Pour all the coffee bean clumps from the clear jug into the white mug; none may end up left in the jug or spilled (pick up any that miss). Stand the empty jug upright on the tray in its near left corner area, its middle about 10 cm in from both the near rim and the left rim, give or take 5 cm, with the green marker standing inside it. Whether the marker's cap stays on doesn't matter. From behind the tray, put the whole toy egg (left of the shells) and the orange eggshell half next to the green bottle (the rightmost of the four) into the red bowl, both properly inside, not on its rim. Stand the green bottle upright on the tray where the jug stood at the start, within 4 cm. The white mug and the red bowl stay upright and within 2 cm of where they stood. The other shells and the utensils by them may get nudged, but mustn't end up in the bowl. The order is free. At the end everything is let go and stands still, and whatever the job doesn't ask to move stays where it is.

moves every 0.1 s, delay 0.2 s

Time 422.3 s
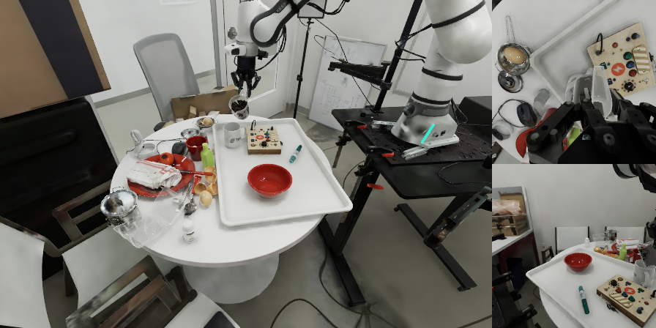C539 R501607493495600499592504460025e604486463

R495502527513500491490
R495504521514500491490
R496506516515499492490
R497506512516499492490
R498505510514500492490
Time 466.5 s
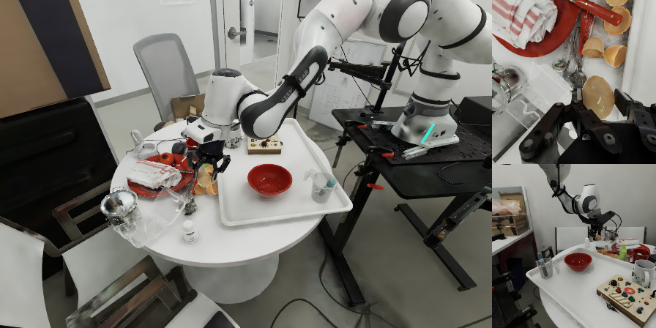C539 R468633386473596493595527512046e587520419

R499503500
R499502500
hold
hold
hold
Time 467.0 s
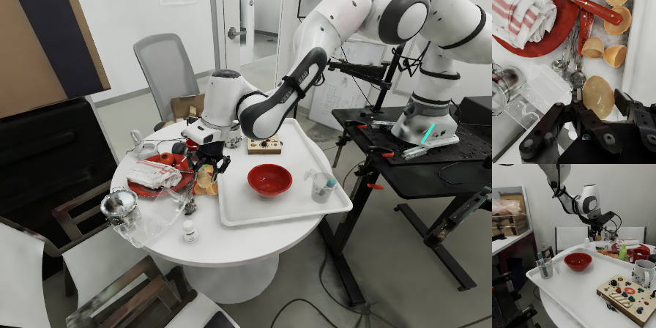C539 R468634386474596493596527512046e587520418

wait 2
R515500505499505499490
R529500510499510497490
R530500510499510497490
R539496513498512498490
R546492515498514498490
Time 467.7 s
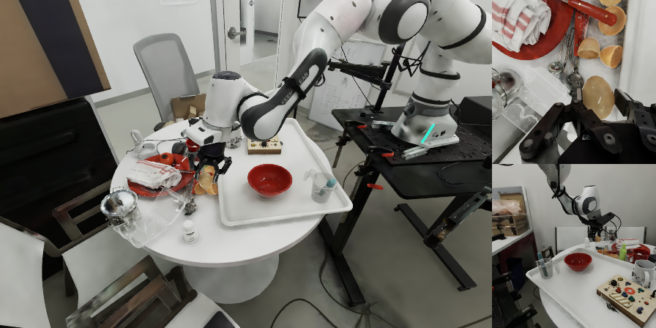C539 R471636387476597494597525507045e588518418

R554491518497517497490
R560490520497518496490
R562489521496519496490
R564489521496519496490
R564489521497519496490
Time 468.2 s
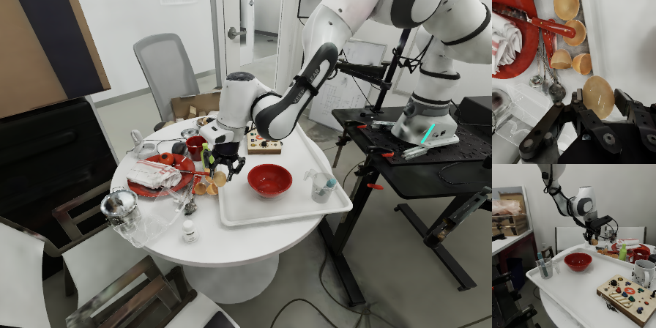C539 R482637391479598496597521492045e591510417

R565490521497519497490
R564490521497519497490
R565490521497519497490
R564489521497519497490
R564489521497519497490e526460510
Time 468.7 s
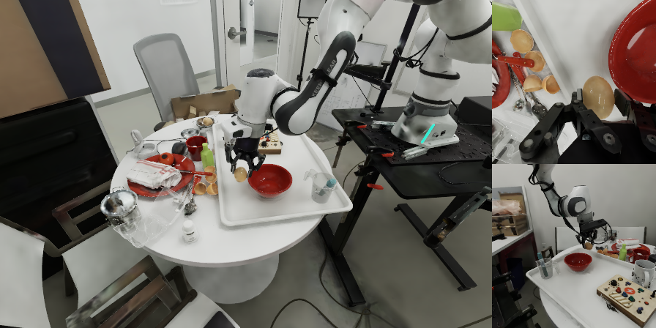C539 R502637398485599498594514469045e597498417

R562495520497519497490e522466510
R561501520497518498490
R554504517497515498490
R541516511497511499490
R529526506497508500490
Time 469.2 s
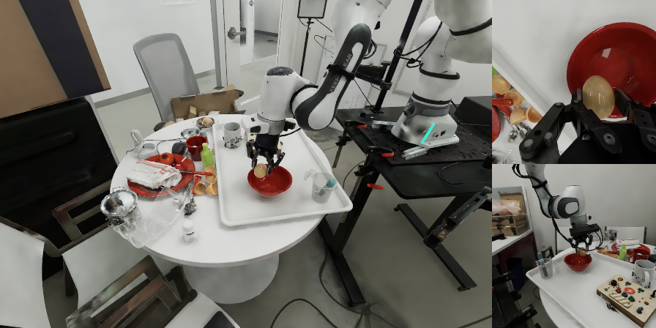C539 R518639404490599500587509452045e601491418

R519524503497506501490
R512526503497505502490
R508526503497504502490
R505523502498503502490
R502521501498502502490
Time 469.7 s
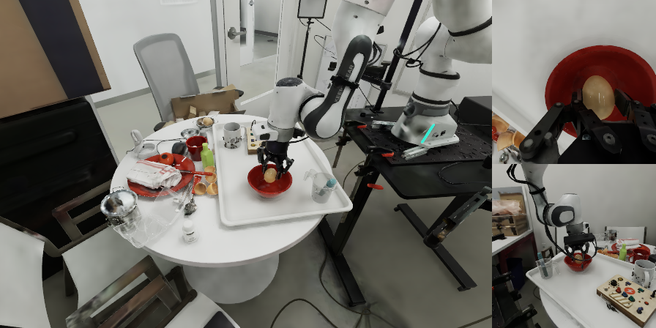C539 R526647406492600499584506446045e599493418

R500514500498502503490
R499508500498502503490
R500503500498502503514
R500499501498502502511
R501498501498502502511
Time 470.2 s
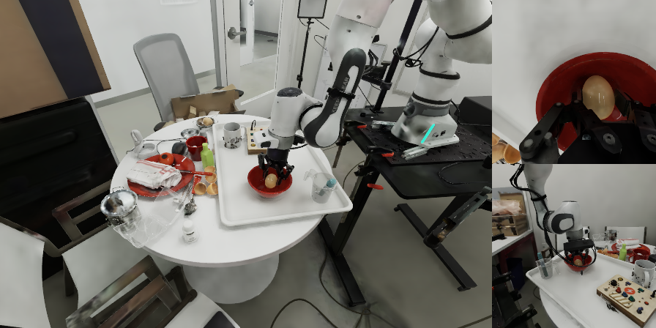C539 R527654406492600499584506446045e596498418

R501498501498502502506
R502499501498502502500
R504499502
R505500502
R505499502
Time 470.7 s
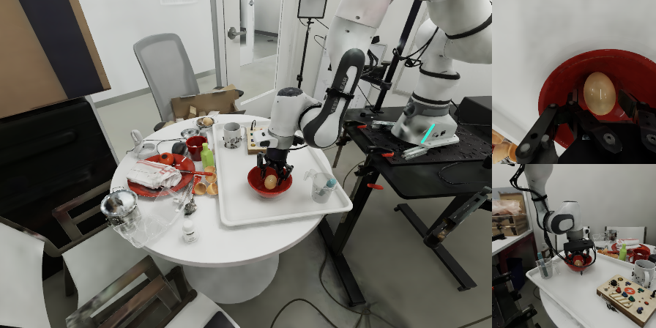C539 R526654406490599498582507443056e596498418

R503498500
R502498500
R501497499
R500481500
R500465500
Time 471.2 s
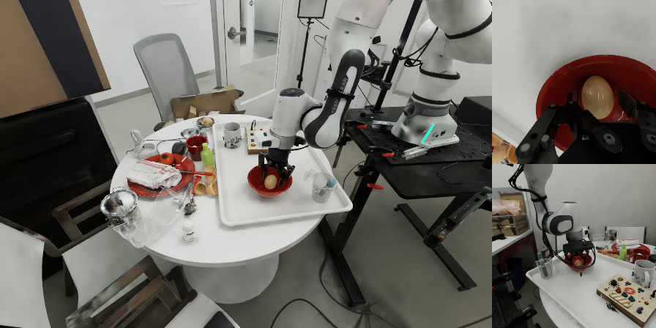C539 R527654406490599497582507444056e596497419

R500444501
R501428503
R491426510500506498491
R480429516500511498491
R472450521499516498494
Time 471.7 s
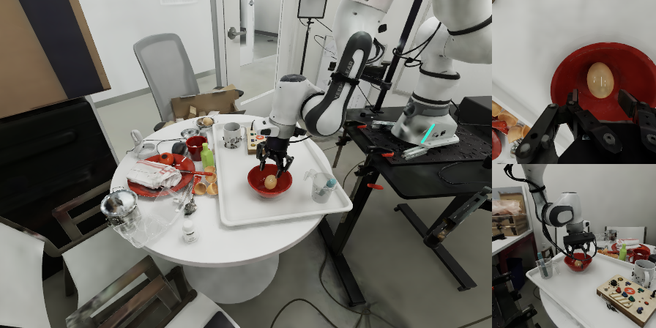C539 R524641406487599496582509443055e601490420

R466470522499519498500
R462487520499520498500
R458497519499520498500
R453501519499520499500e479523502
R451504519499520499500e476526502
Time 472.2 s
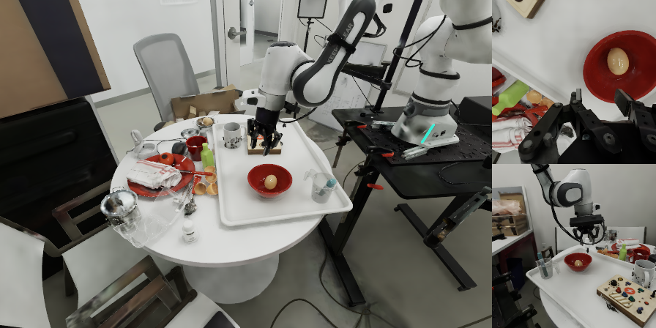C539 R512623414485599496569508428048e606483424

R449505520498520499500
R448505520498520498500
R449505519498519498500
R448505519499520499500
R447505519499520499500
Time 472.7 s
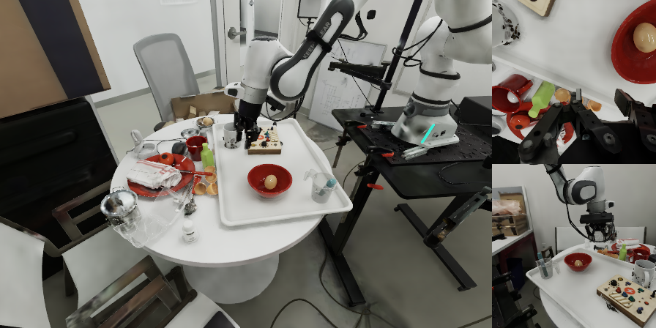C539 R498621421482598496553506416048e601488426

R448505519499520499500
R448505518499519499500
R450505518499518499500
R454505516499517499500
R460505513499515499500
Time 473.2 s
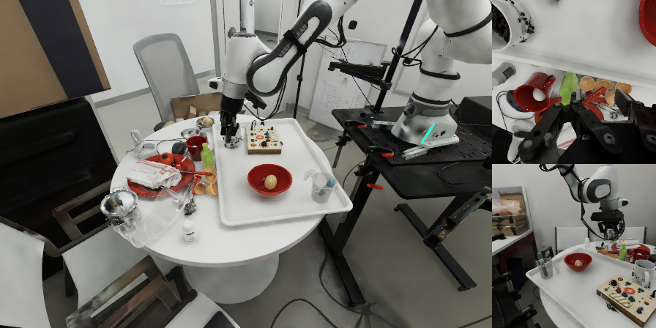C539 R480620429479598497532503405048e595497427

R471506508500511498500
R475506506500509498500
R479506505501508498500
R480505505501508498500
R482505505501507498500
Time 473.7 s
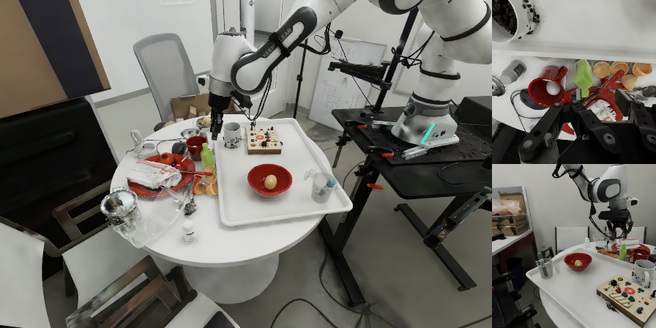C539 R471620432478598497520502402048e591504428

R484504505501507498500
R485504505501506498500
R485504505501506498500
R486504504501506498500
R489505503501505498500
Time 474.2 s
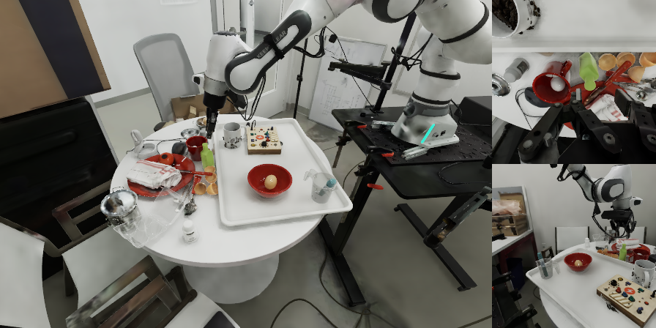C539 R467620434477597498515501401048e589508428

R492505501501504497500
R494505500501503497500
R495505500502503497500
R496505500502503497500
R497505501502503497500
